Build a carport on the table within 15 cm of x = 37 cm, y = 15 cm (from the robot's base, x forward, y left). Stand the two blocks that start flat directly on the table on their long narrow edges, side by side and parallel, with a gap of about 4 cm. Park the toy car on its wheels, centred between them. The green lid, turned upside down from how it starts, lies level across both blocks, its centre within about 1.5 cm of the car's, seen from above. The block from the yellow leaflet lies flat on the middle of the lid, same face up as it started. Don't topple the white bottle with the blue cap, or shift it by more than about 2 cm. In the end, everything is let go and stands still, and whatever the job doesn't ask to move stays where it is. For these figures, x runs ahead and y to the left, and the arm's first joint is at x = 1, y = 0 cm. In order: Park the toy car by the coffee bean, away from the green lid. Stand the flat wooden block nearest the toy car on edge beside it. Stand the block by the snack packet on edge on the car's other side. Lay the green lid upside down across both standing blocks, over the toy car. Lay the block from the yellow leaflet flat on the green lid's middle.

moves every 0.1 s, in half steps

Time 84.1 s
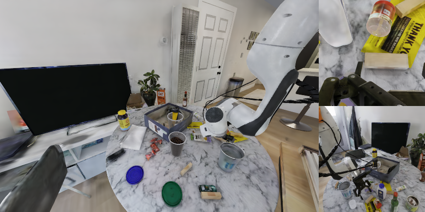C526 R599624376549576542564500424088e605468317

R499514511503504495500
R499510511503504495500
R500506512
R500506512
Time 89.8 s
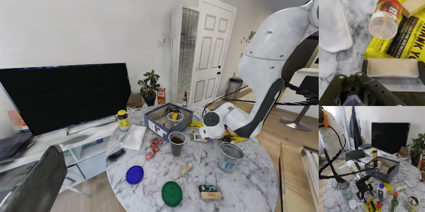C526 R601630380552575542563500422075e600474320

R501498498500500500460
R501498498500500500460
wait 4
R498492499
R495484497
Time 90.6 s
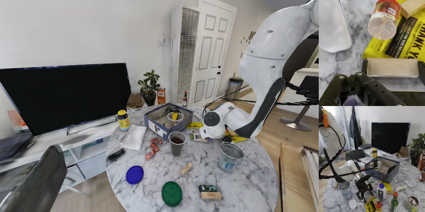C526 R602630380552575542563500422075e601473320

R486470492498508503490
R479458488495516504490
R471454482492530509490
R463456477489540512490
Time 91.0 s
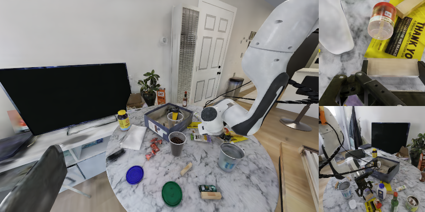C526 R599624379553576537556502417075e604470319

R458460477488546514490
R452466480487550516490
R449472481488552516490
R447478480488552518490
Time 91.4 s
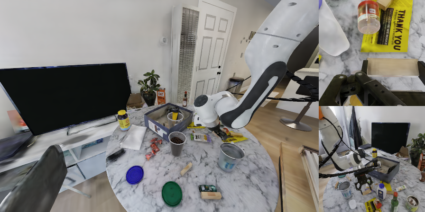C526 R594619376554581522535502407075e608466319

R446482474489552519490
R445484471491552520490
R443484470494552519490
R441484470496554519490
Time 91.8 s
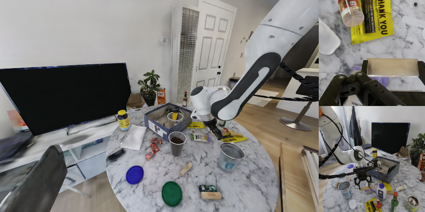C526 R586614371549587504507501400075e611464319

R441484470496556519490
R440484469498556520490
R440484469500556521490
R441482470501556519490
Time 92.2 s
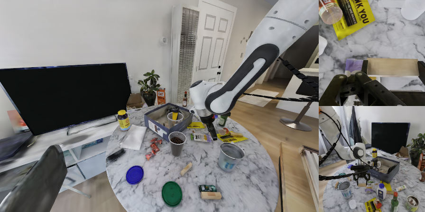C526 R579611367540591493480501402075e613463318

R440482469503558520490
R440482469505558519490
R440482469507558520490
R440484469509558521490
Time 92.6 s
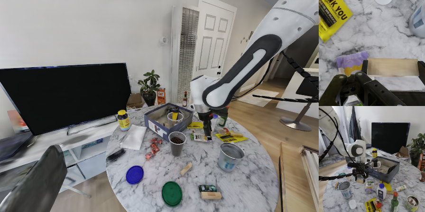C526 R571607362530594486454501411075e616460316

R442486465511556522490
R443486463512556523490
R443488454516552525490
R441490446521550528490
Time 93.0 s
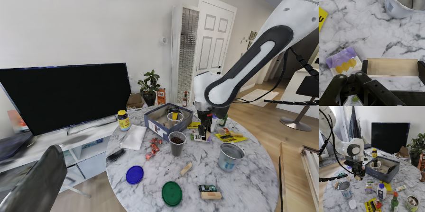C526 R564605358517598487433501426075e618457313

R440494435526546528490
R443496427529542530490
R444496425532540529490
R447496427534540528490
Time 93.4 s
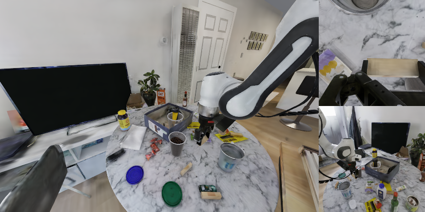C526 R554604348502600500419501441075e620454306

R453494437536538525490
R467494456526528519490
R467494461524526518490
R473494478519522515490
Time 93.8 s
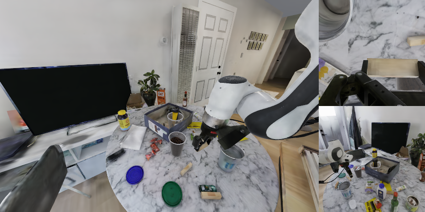C526 R549604339494599515412502453075e619452299

R472500477522522514490
R476504477518520512490
R473510471522522514490
R474512476518518512490
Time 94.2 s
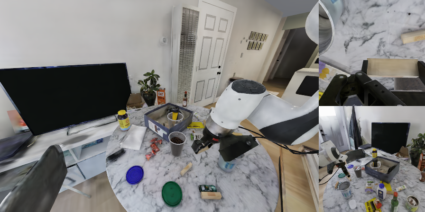C526 R548603334491596526407502463075e617452293

R480526475523520513490
R482528483520518509490
R485542478528522511490
R486552472535528511490
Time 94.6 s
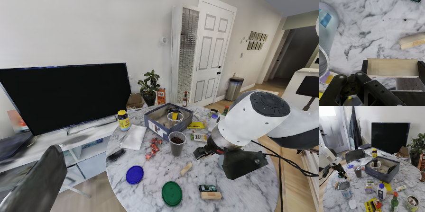C526 R549606328491593536404501473075e613454285

R486560467544532511490
R483564465550532509490
R478562469554532510490
R476558477551528508490
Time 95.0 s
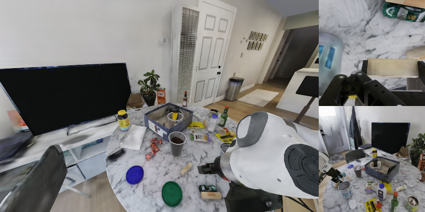C526 R552615320496583555400502491075e605461267

R474554481544526507490
R473542492532518504490e459584392
R471536498523512504490e469574412
R472532505519508504490
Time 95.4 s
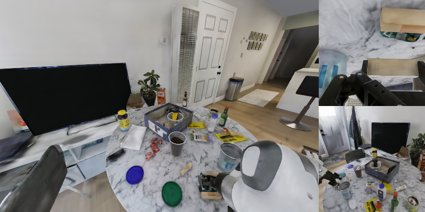C526 R553621316502575566400502500075e600470255

R471528507514504503490
R472528505510502503490
R473520503507502504490
R474520501505500503490e491548447
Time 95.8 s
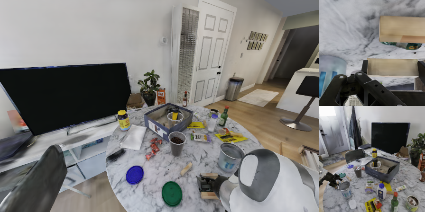C526 R553625316503573568400502502075e598474251

R473522499e492550445
R471520498
R468522500505496503490
R467520502503496502490
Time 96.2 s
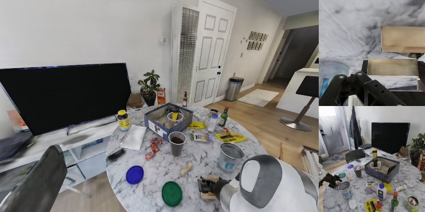C526 R554627315504572569400501504075e597477247

R467518502503496502490
R466516499e498544455
R469512499e499538456
R468510500501494503490
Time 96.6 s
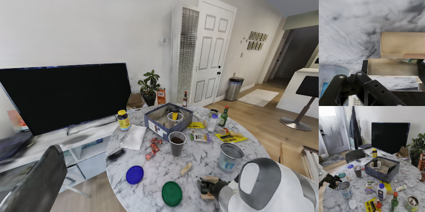C526 R553629315504572569400501505075e597480245

R467506502503492504490
R468502505503494504490
R468500505503494502490
R472500505
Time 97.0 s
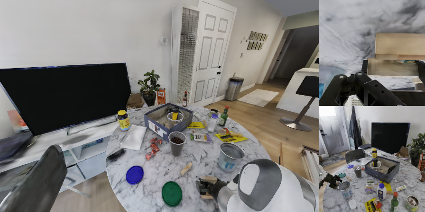C526 R551629315503572570400500503075e597482243

R480502503
R489504503
R497502501
hold
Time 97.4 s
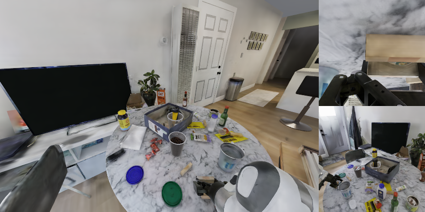C526 R549629316501571571400500502075e597484240

hold
hold
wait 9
R504498500
R504500500
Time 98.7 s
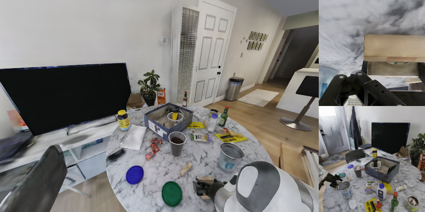C526 R549629315501571570400500502075e597484240

R506500501
R505500503
R503500502
hold
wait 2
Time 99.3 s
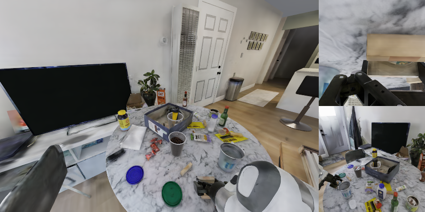C526 R549629315501571570400500502075e597483241

R500500500498500499514
R499500502500500500511
R500500500500500500511
R500500500500500500505
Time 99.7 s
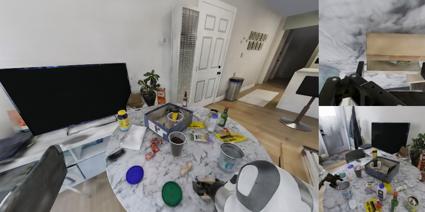C526 R549629315501571570400500502086e597483241

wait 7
R499494497
R498488495
R494472485
R489456478500502500500
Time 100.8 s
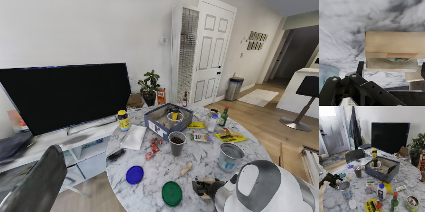C526 R549628315502571570400500502086e598481242

R467448468503508499500
R448446457504512500500e518468512
R451460461502510501500e510482506
R436476462504512500500
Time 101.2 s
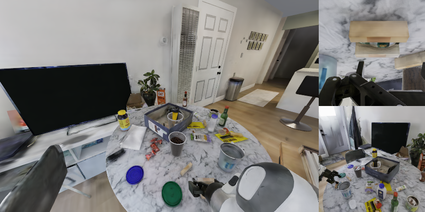C526 R543620310505571571400500507086e600476245

R427488466505516498500
R418496466507518499500
R405506465507520499500
R398516468510520499500
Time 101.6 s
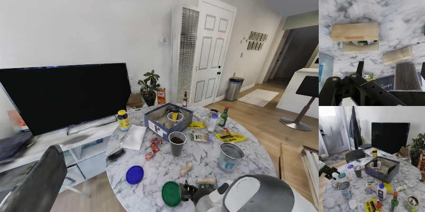C526 R533615305512570571401501517086e598477246

R398526468510520499500
R398542468513518498500
R405552470511516497500
R414556473511514497500
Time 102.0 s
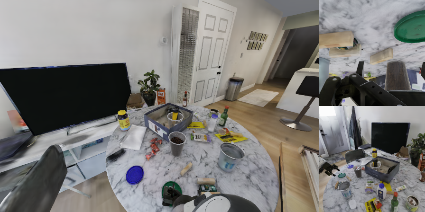C526 R521615301520568571404501527086e592485246

R434556479508510498500
R444558485508506498500
R457558487507504499500
R462558486505504498500
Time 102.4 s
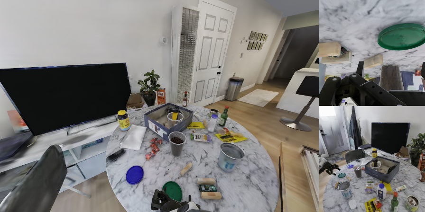C526 R514619300523566572405500530086e587494246

R468556487
R471552486
R477548487
R482548488
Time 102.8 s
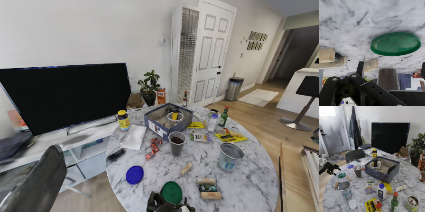C526 R510622299524565572405500531086e585499247

R484548488
R485550489
R488546489
R492542489
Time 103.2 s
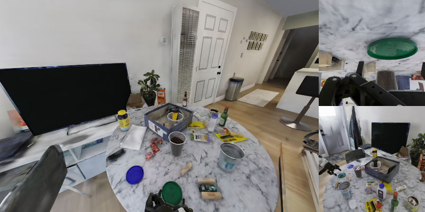C526 R509624299524565572405500531086e584501247

R495538488
R495534488
R495534488
R497534489
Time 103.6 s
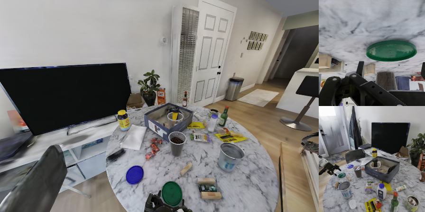C526 R509625299524565572405500532086e583503247

R498532492
R498524495
R498512499
hold
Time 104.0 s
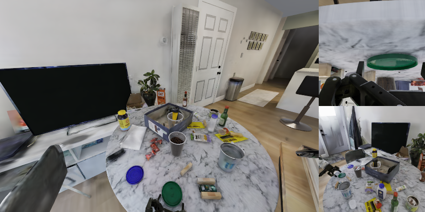C526 R508629298524565572405501531086e583507246

R498494499
R500490500
R502492501
R503492502
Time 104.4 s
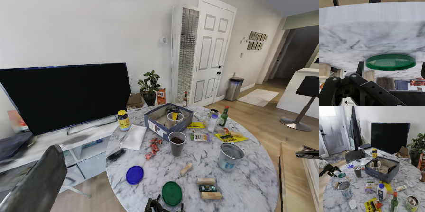C526 R508629298524564573405501531086e583507246

R503494502
R504494500
R504496500
R505496498
R505496498
R505496498
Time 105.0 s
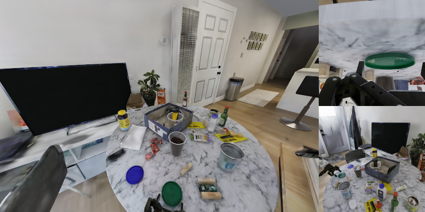C526 R508628298524565573405500531086e583507246

R505498498
R505498498
R505500498
hold
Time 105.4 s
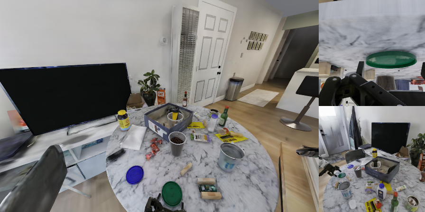C526 R508628298525565572405501532086e583506246

hold
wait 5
R497506505
R497512510
R496514511
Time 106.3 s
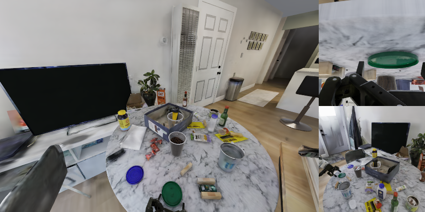C526 R509628298525564572405501531086e583506246

R495520513
R493522517
R492526518
R491524516
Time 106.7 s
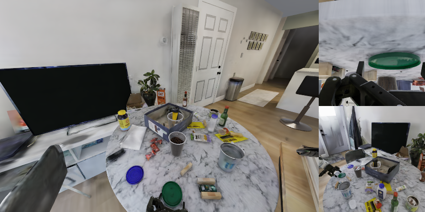C526 R510629299525565572405501532086e583506246

R490522513
R490520510
R489518508
R490516506
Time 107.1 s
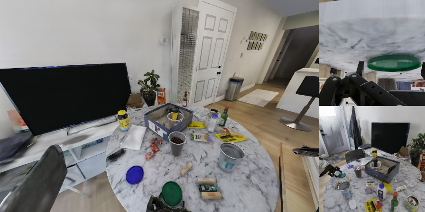C526 R510630300525565572405501531086e582507247

R491512504
R490506501
R491502500
R494500499
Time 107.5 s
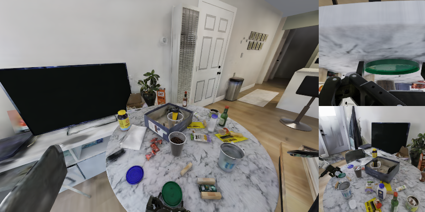C526 R508632300524565572405501531086e582508247

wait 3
R503498499
R503498499
R503498499
R503498499
R503498499
R503498499
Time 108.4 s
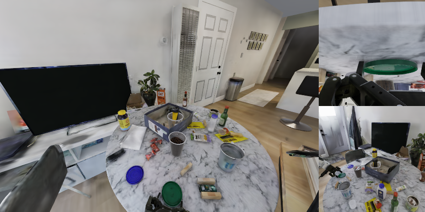C526 R508632300524565572405500531086e582509247

hold
hold
hold
R503500506
R506500515
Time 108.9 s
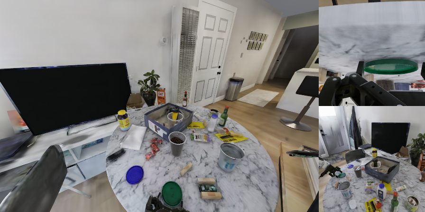C526 R508632301524565572405500531086e582509247

R509500521
R512500527
R512500527
R511500525
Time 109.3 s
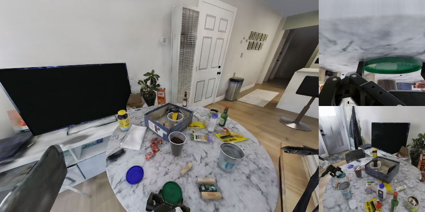C526 R509632303526564572406501533086e581509248

R508498518
R505498512
R504498509499496502460
R504498509499496502460
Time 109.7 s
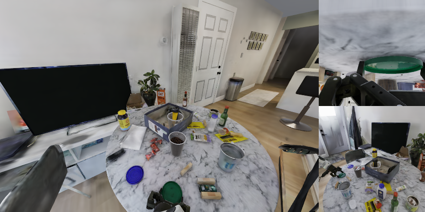C526 R510632304526564572406501534085e581509248

R504498509499496502460
R504498509499496502460
R505498507499496502460
R504500505
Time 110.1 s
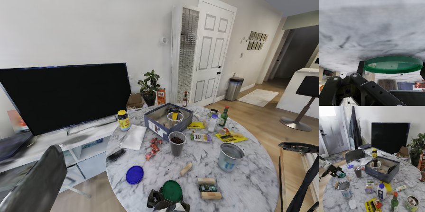C526 R510632305526564572406500533084e581508248

hold
hold
hold
R503486499
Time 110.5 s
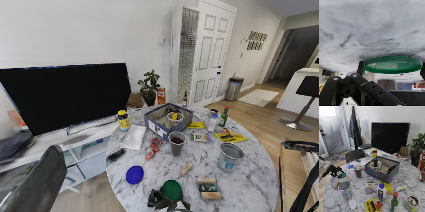C526 R510632305524565572405500532084e582507248

R502472501
R508442518506500497490
R510414535512500495490
R513402542515500494490
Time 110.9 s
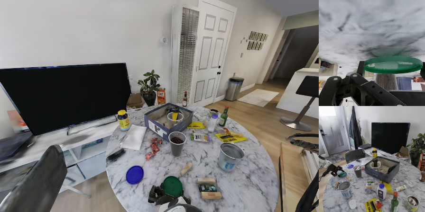C526 R510627309524563574405499531084e583504248

R518400542516500493490
R518424526500474459490
R514448512485448425490
R510466503474430399490
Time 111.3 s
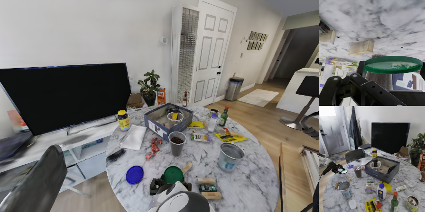C526 R512618313523558578403519515084e584499248

R506478497467422387490
R503482499463420381490
R499480502462420380490
R498476503462420380490
